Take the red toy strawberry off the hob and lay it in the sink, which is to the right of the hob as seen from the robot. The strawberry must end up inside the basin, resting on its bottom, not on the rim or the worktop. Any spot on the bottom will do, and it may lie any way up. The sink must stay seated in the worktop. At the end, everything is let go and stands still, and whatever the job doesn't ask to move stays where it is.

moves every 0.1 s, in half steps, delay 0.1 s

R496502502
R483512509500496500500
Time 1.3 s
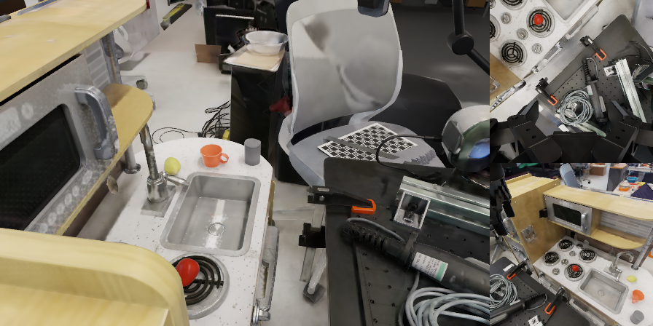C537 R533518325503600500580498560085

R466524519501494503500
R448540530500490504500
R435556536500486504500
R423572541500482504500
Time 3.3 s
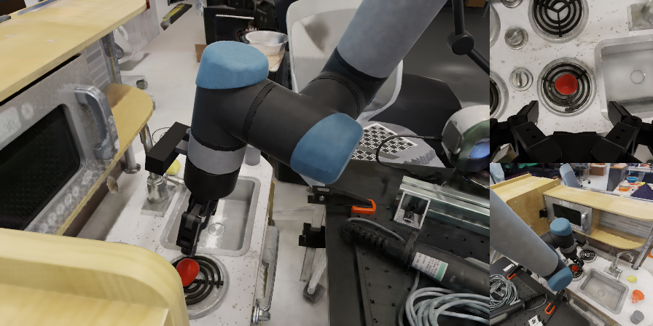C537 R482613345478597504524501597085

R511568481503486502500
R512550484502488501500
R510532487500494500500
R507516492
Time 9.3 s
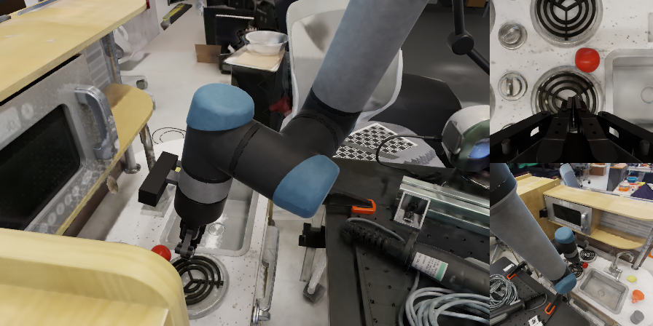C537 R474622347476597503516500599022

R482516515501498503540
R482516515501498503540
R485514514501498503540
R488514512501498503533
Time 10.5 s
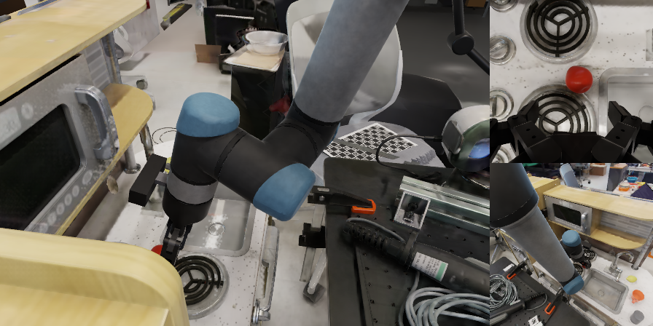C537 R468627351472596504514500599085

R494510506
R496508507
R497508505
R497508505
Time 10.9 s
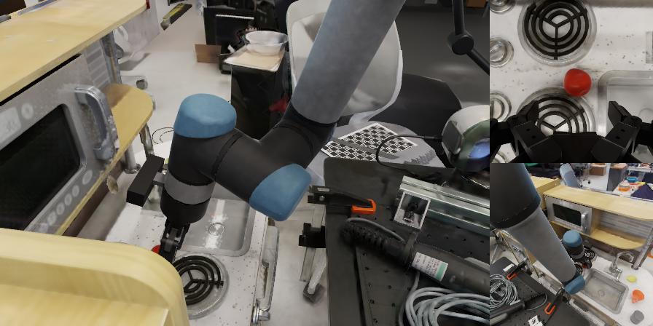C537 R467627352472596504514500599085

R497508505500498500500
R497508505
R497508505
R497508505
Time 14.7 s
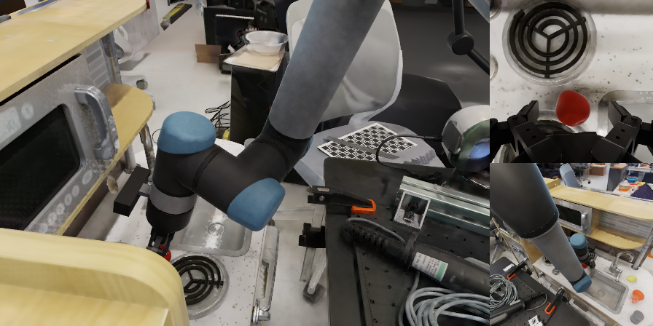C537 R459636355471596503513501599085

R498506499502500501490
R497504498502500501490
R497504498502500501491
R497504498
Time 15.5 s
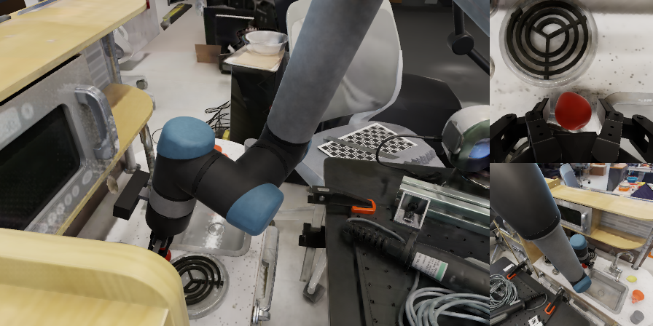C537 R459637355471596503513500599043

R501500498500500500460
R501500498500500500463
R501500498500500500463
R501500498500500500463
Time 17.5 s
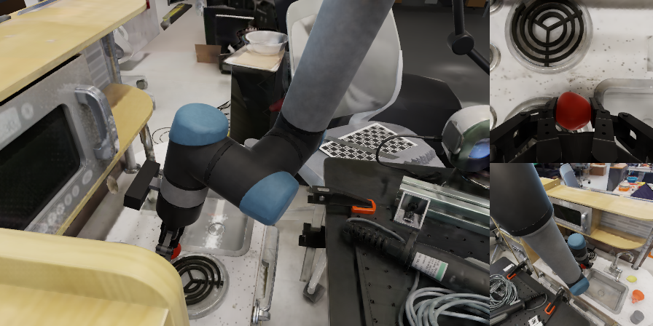C537 R466631356472596503513500599037

R522474513
R517478510
R508484510
R499490506
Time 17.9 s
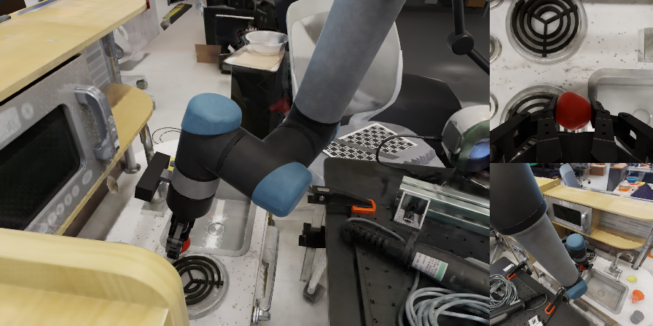C537 R469629357472596503513500599037

R497494505
R497494505
R497494505
R497494505
R498496503
R498496503
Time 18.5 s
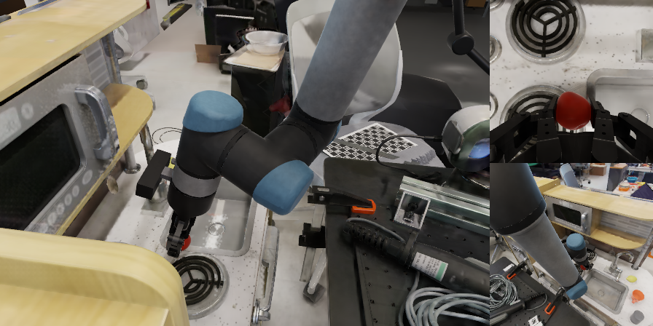C537 R469628357471596503513500599037

hold
hold
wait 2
R504508521500500496490
R520530577500500484490
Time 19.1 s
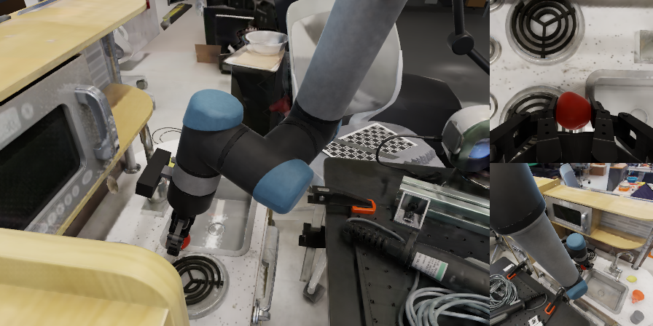C537 R469628358471596504512500599037

R546552640500502472490
R571566676497502466490
R580562665494500466490
R563544613494498475490
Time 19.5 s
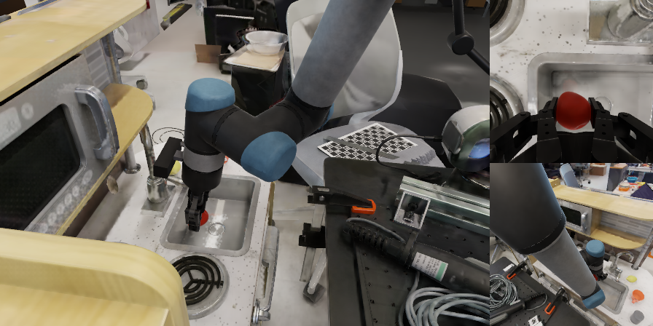C537 R479637386490599502513499599037

R534524552495500488490
R512510512
R504508498
R502506497
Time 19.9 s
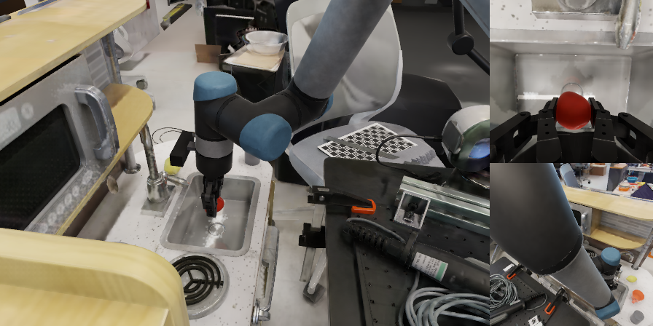C537 R482640393494600501513500599037

R502506497
R504506498
R502504497
R501504498
hold
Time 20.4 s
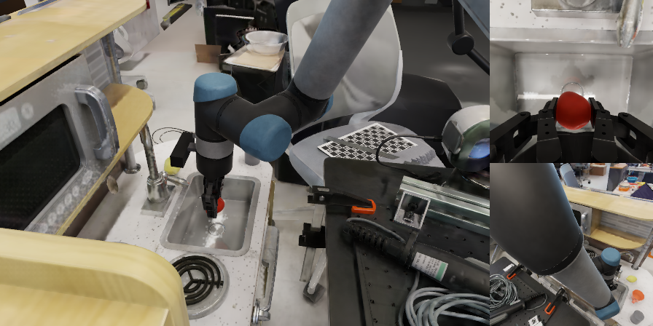C537 R483640392495600500513500599037

hold
hold
hold
R500510500
R500520500
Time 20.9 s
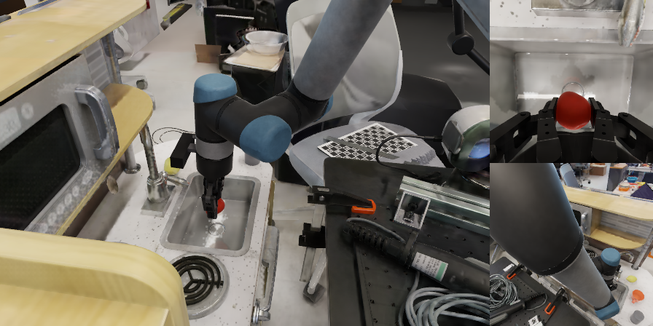C537 R483641392495600500513500599037

R500526500
R500524500
R499522502
R499520502
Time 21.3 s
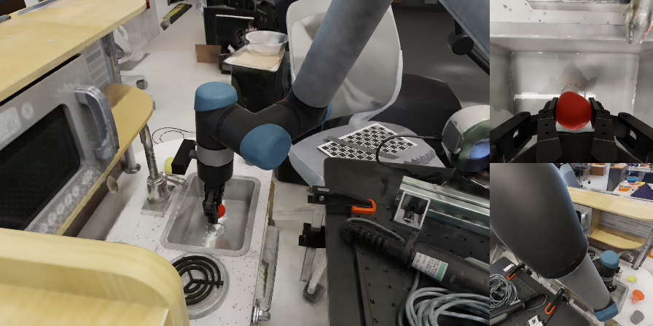C537 R483645392495600500513500599037

R499514502
R500512500
R499512502
R499512502
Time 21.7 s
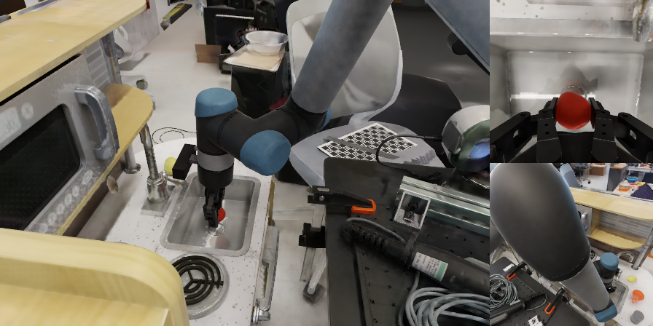C537 R483648392495600500513500599037

R499512502
R499510502
R499510502
R499508502
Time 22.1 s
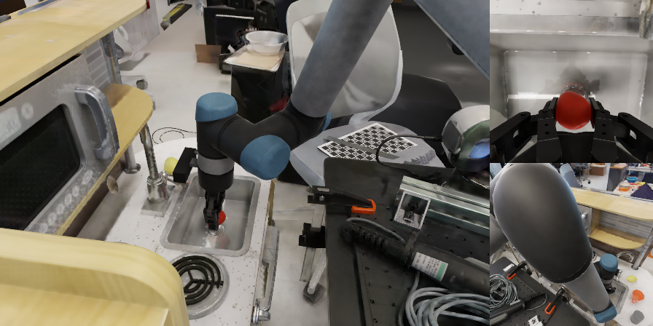C537 R483650392495600500513500599037

R499508502
R499508502
R499506502
R499506502
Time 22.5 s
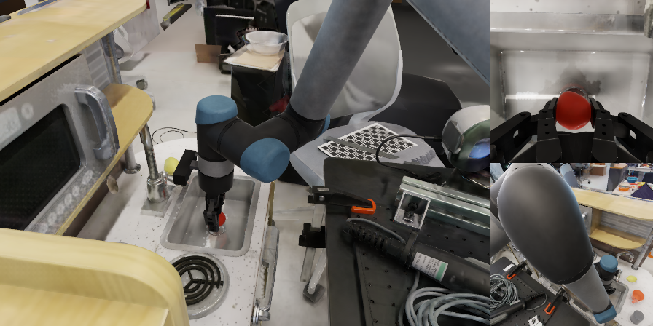C537 R483651392495600500513500599037

R499504502
R499506502
R499506502
R499506502
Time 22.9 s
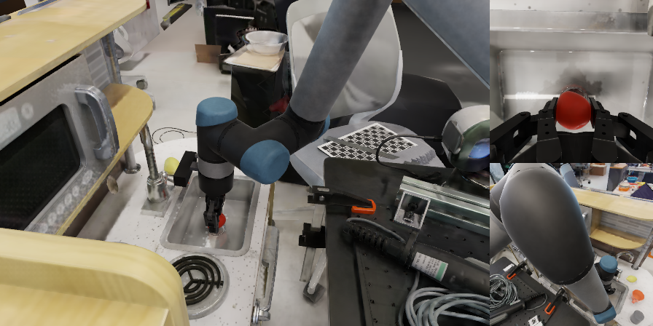C537 R483652392495600500513500599037

R499504502
R499504502
R499506502
R499506502
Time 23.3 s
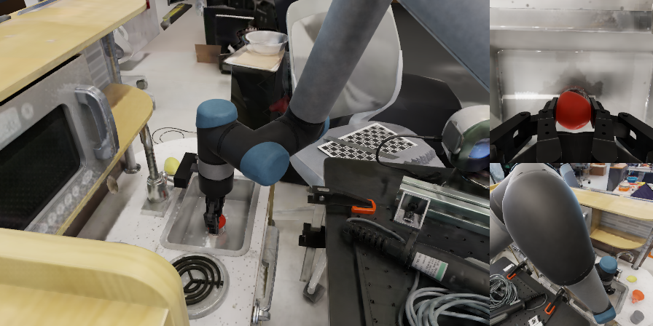C537 R483653392495600500513500599037

R499504502500500500534
R499502502500500500534
R499502502500500500534
R499500502500500500526
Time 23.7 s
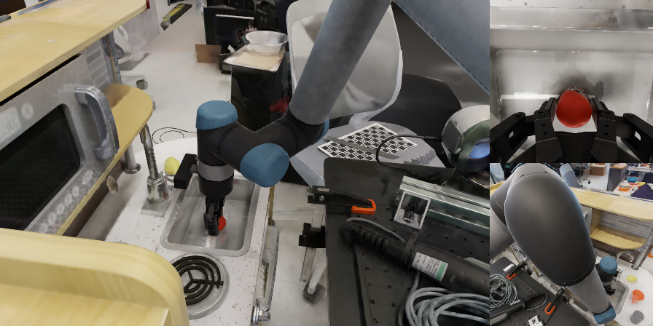C537 R483654392495600500513501599063

R499500502500500500513
hold
hold
hold
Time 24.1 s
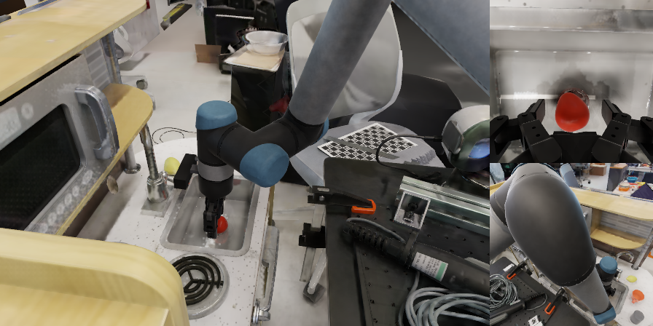C537 R483654392495600500513500599070

hold
R502480501
R510430503
R522370501
R534334497
R540340491
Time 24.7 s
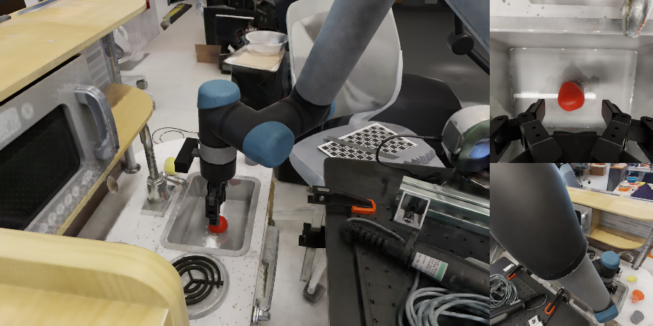C537 R486635392495600500513501599070

R531388490
R515446495
R504486498
hold
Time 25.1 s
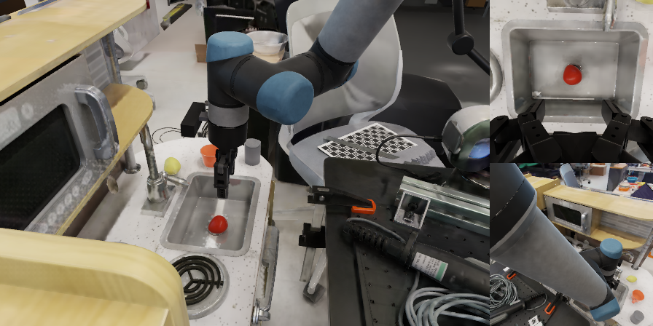C537 R490622391495600500513501599070

hold
hold
hold
hold
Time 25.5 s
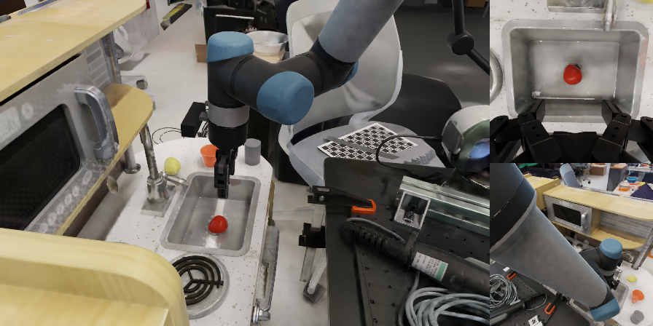C537 R490622391495600500513501599070

hold
hold
hold
hold
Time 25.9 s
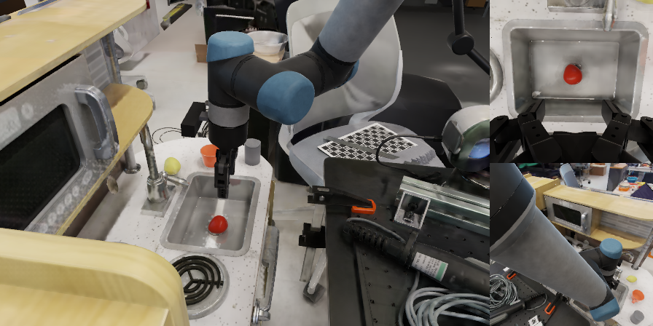C537 R490622391495600500513501599070

hold
hold
hold
hold
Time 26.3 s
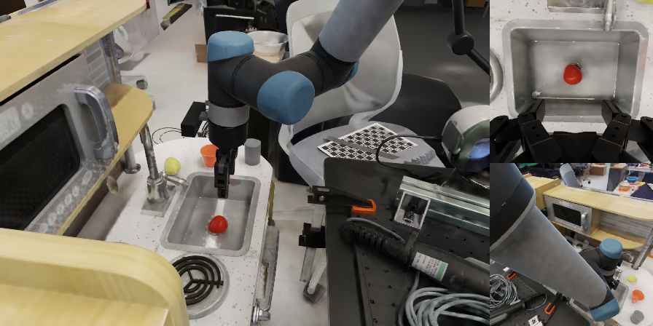C537 R490622391495600500513501599070

done
